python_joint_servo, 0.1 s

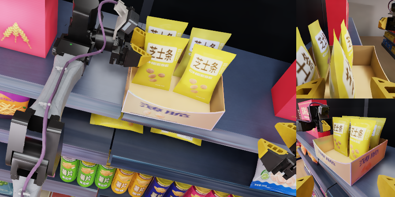R joints -18 56 62 -6 -68 0, 281 -212 426, 65 76 0, 76 -65 -2, 69. L joints -1 116 114 4 86 -3, 463 101 415, 4 -100 0, -100 -4 2, 47. Camera -174 155 984, 64 -10 -76, 13 -96 24
right.servo_j([-0.321, 0.977, 1.080, -0.112, -1.191, 0.008])
right.gripper.move(0.069)
left.servo_j([-0.026, 2.018, 1.986, 0.066, 1.502, -0.053])
left.gripper.move(0.047)

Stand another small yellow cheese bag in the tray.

right.servo_j([-0.170, 0.888, 0.935, -0.084, -0.983, -0.009])
left.servo_j([0.005, 1.990, 1.952, 0.065, 1.492, -0.047])
left.gripper.move(0.048)
